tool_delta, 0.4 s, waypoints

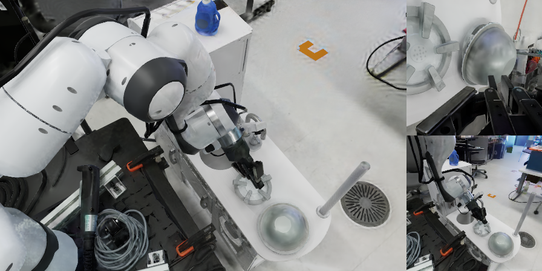R 171 981 419, 53 63 -56, 43 -78 -46, 13. Camera 1113, 0 86 52, 100 0 0

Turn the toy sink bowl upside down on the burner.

R498504496500499501501
